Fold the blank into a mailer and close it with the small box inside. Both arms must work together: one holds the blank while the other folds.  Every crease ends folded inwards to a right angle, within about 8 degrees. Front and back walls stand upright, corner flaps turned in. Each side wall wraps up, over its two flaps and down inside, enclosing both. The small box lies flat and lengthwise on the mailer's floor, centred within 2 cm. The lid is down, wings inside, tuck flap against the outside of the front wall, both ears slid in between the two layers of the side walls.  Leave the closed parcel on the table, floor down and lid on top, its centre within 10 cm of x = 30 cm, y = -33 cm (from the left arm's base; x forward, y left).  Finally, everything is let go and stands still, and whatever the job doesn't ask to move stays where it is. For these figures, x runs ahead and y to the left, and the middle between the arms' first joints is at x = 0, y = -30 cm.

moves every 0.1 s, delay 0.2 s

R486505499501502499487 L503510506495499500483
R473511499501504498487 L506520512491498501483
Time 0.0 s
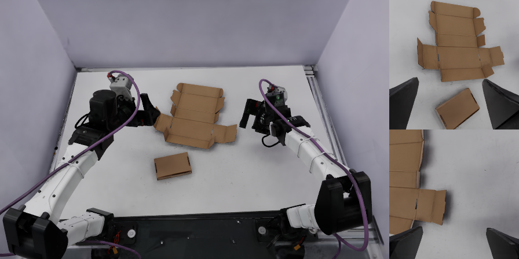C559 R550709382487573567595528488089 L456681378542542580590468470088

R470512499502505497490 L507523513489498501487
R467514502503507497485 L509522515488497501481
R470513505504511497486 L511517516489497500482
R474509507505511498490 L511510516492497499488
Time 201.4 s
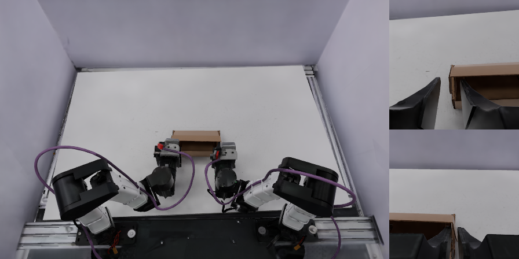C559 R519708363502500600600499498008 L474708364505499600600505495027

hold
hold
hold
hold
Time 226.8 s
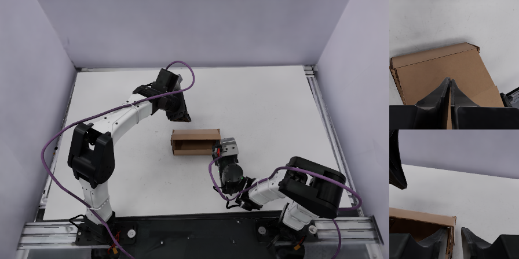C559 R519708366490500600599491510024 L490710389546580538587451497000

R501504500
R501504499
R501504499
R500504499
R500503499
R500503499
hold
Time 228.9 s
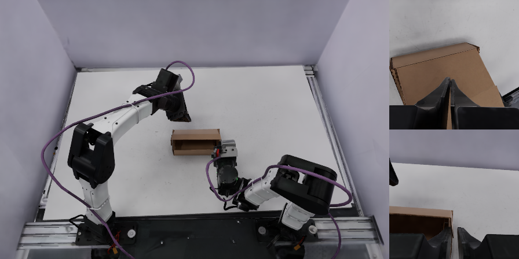C559 R520711366499502600600495501008 L490710389546580538587451497000

R499496500501500502492
R499497500501500501492
R500498500
hold
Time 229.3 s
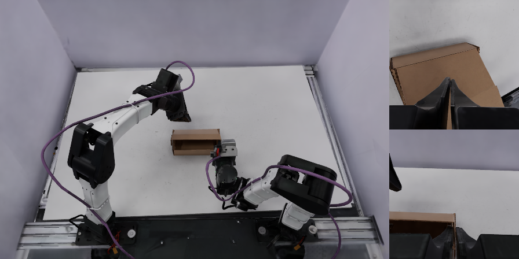C559 R519709366499501600600498501002 L490710389546580538587451497000

hold
hold
hold
hold
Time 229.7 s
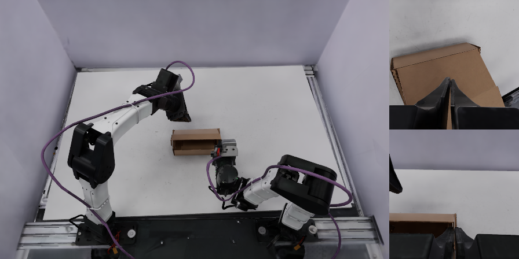C559 R519709366499500600600499501000 L490710389546580538587451497000

hold
hold
R500501500499500498520
R500501500499500498520
R500501500499500498517
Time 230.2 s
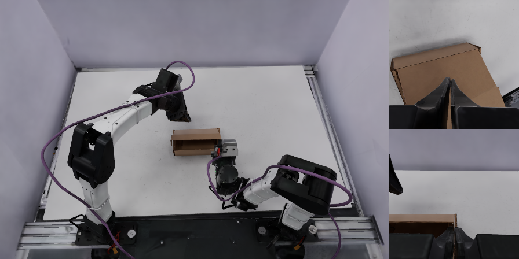C559 R519708366499500600600500501001 L490710389546580538587451497000

hold
hold
hold
hold
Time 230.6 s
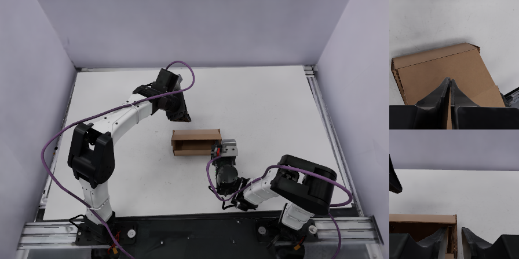C559 R519709366499500600600499501019 L490710389546580538587451497000

R500498500500500501521
R500498500501500501521
R500499500501500501515
hold
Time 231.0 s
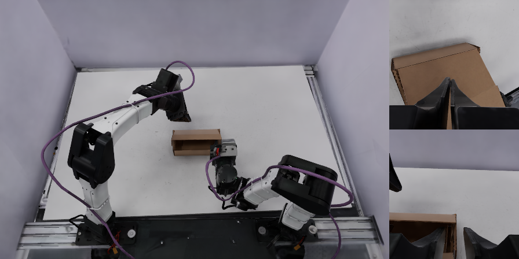C559 R519709366499501600600498501032 L490710389546580538587451497000

hold
hold
hold
R500503500
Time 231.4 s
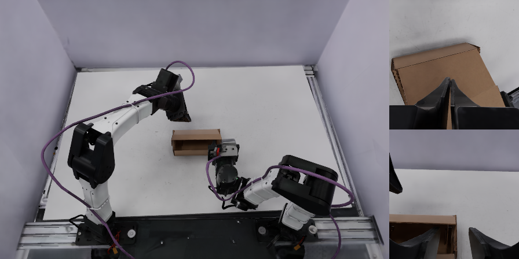C559 R519708366499500600600499501040 L490710389546580538587451497000

R501503500
R501503500
R501502499
R501502499
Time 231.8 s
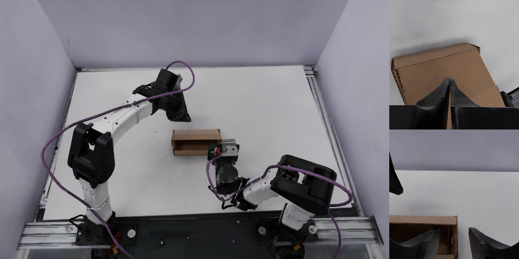C559 R518708366499499600600499501040 L490710389546580538587451497000

R501502500
R501502500
R501502500
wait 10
R503503498499498498493
R505504497499497496493
R505504496499497496494
R504502496500495496491
R503500496501494496492
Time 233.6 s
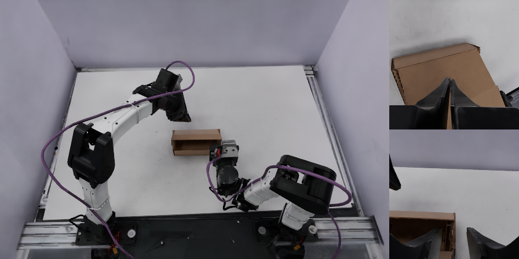C559 R519710365499501600600497501034 L490710389546580538587451497000

R503498497501495497494
R500494499502496500500
R498490501502497503500
R498490501502498503500
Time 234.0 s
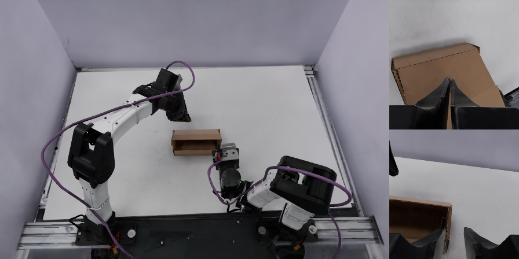C559 R521713364495503600599489505026 L490710389546580538587451497000

R499491501502499503500
R500492501502499503500
R500493501502499503500
R500495501
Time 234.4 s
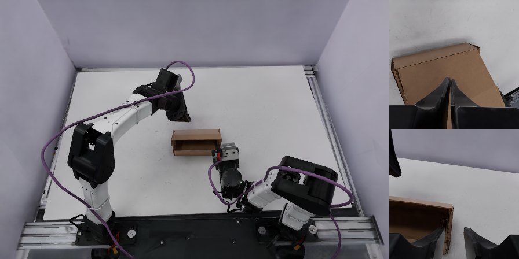C559 R520712364493502600599490507026 L490710389546580538587451497000

R500497500
hold
hold
hold
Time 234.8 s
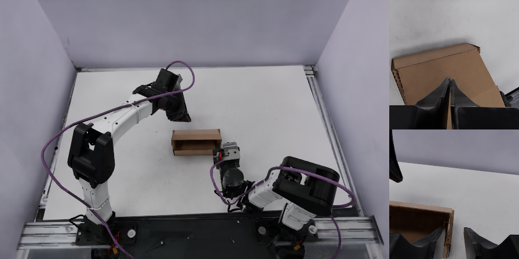C559 R521711364493500600599492507026 L490710389546580538587451497000

hold
R500501500499500499493
R500501500499500499493
R500501500499500499495
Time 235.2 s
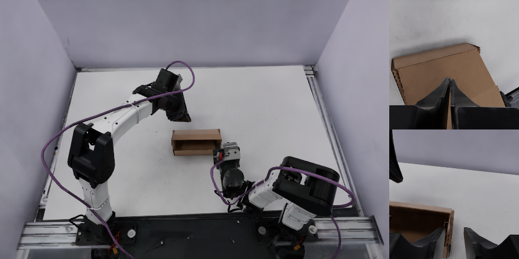C559 R521711364492500600599492507025 L490710389546580538587451497000

hold
R500503500
R500502500
hold
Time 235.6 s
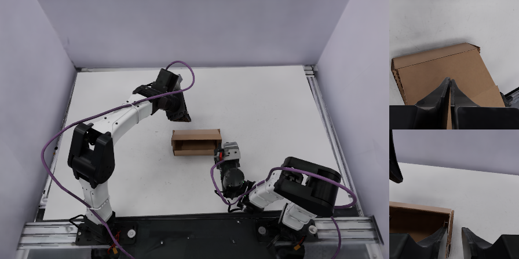C559 R521710364492500600599492508019 L490710389546580538587451497000

hold
hold
R499498501
R499498501
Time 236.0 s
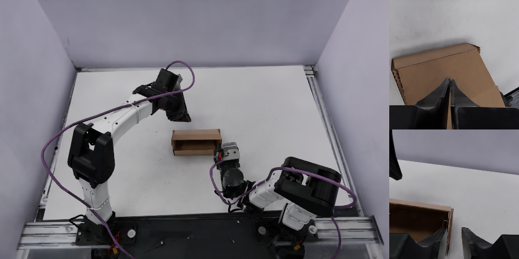C559 R521711364492501600599490508019 L490710389546580538587451497000

R499499501501501502493
R499499500501501502493
R499498500501500502495
R499499500
hold
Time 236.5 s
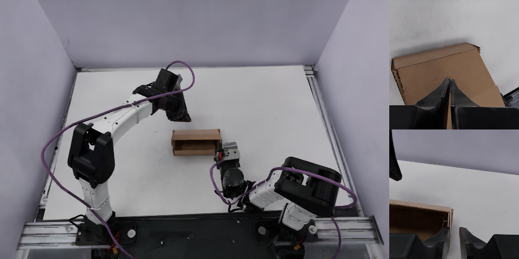C559 R521711364492501600599491508013 L490710389546580538587451497000

hold
hold
hold
R500501500500500499509
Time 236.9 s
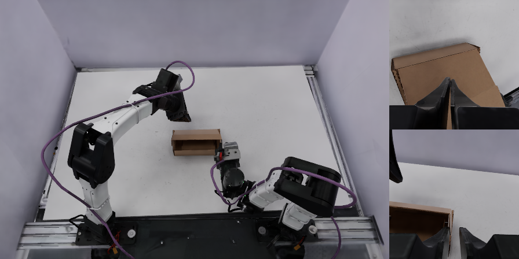C559 R521710364492500600599492508013 L490710389546580538587451497000

R500501500500500499509
R500501500500500499507
hold
hold
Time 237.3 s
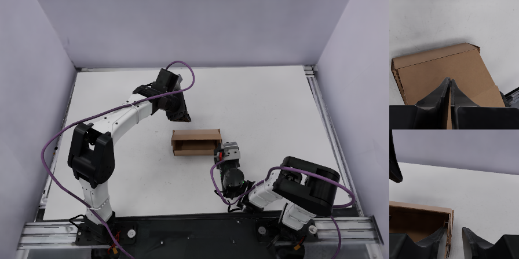C559 R521711364492500600599492508021 L490710389546580538587451497000

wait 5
R498500500499502502500
R495500500499504505500
R493500500499506507500
R490500500500507508500
R493500499500505507500
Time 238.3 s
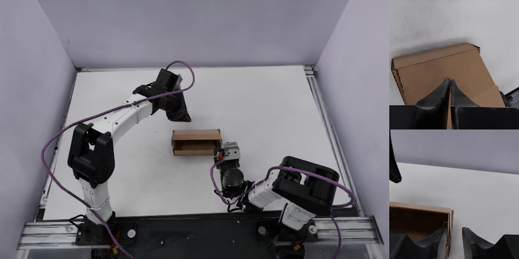C559 R521711364494500600600493506021 L490710389546580538587451497000

R496499500500504505500
R499496500500502505500
R498495500500501505500
R497495500500501504500
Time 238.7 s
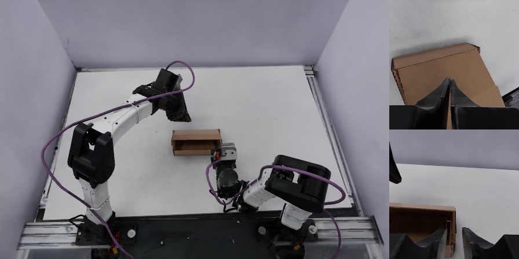C559 R519712364498501600600496502021 L490710389546580538587451497000

R497495500500501504500
R497495500501501503500
R498496500
R499497499
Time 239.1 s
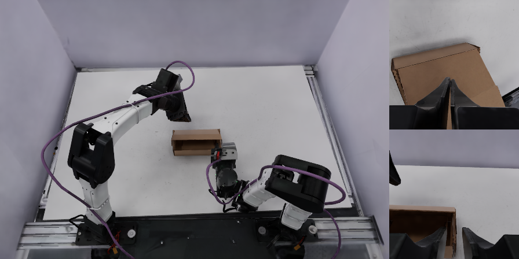C559 R519712364499501600600498501021 L490710389546580538587451497000

R499498500
R499498500
R499498500
hold
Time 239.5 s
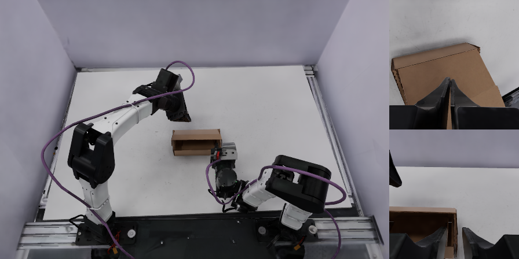C559 R519711364500500600600499500021 L490710389546580538587451497000

hold
hold
hold
hold
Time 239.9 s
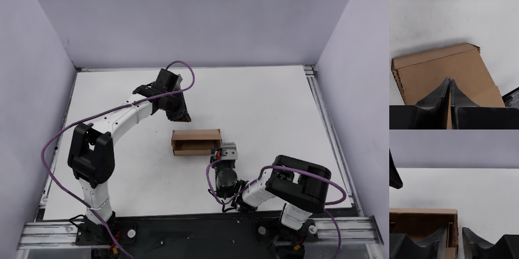C559 R518711364500500600600500500021 L490710389546580538587451497000

hold
hold
R500501500499500499494
R500501500499499499494
R501501500499500499495
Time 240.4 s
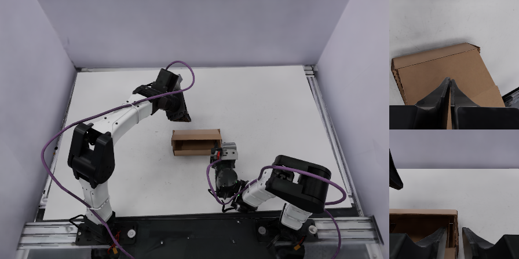C559 R518710364500500600600501500021 L490710389546580538587451497000

hold
hold
hold
R500501500500500500495
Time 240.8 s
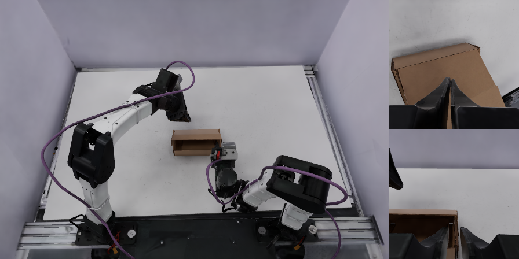C559 R518710364500500600600500500016 L490710389546580538587451497000

R500500500500500501495
hold
hold
hold
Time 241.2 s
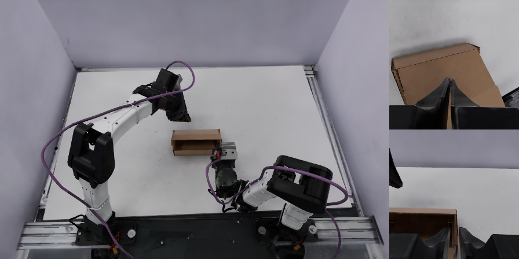C559 R518711364500500600600499500012 L490710389546580538587451497000

hold
hold
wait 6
R500500500500500500514
R500500500500500500514
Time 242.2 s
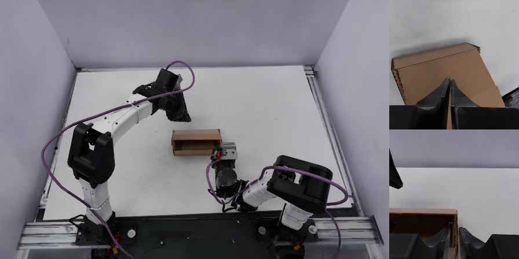C559 R518711364500500600600500500012 L490710389546580538587451497000

R500500500500500500511
hold
hold
hold
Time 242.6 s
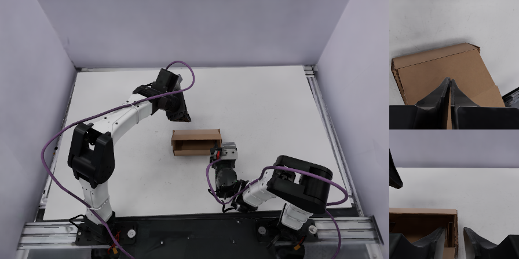C559 R518711364500500600600500500025 L490710389546580538587451497000

R500500500500500500515
R500500500500500500515
R500500500500500500510
hold
hold
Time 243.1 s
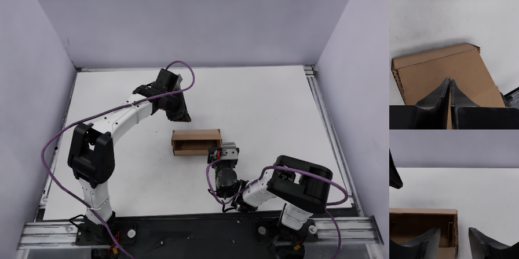C559 R518711364500500600600500500040 L490710389546580538587451497000

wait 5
R500500500500500500484
R500500500500500500484
R500500500500500500489
hold
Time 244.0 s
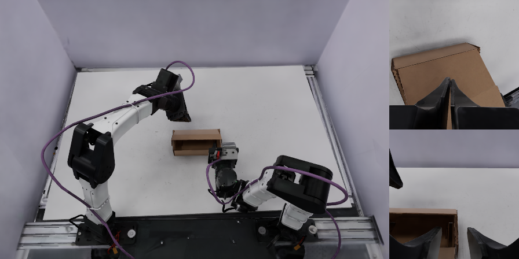C559 R518711364500500600600500500030 L490710389546580538587451497000

hold
hold
R500500500500500500489
R500500500500500500489
R500500500500500500491
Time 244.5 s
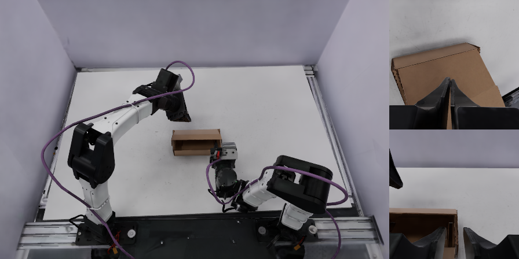C559 R518711364500500600600500500023 L490710389546580538587451497000

hold
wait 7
R500500500500500500495
R500500500500500500495
hold
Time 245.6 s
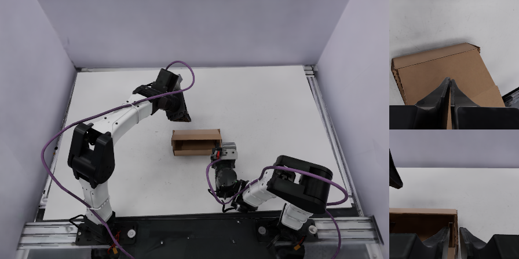C559 R518711364500500600600500500013 L490710389546580538587451497000

hold
hold
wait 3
R500500500500500500517
R500500500500500500517
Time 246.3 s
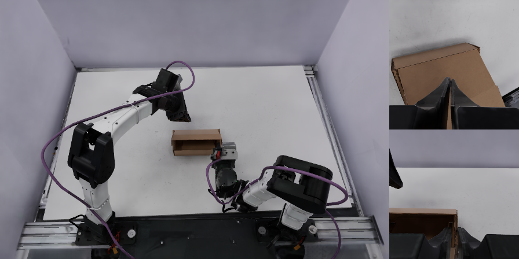C559 R518711364500500600600500500008 L490710389546580538587451497000

R500500500500500500512
hold
hold
hold
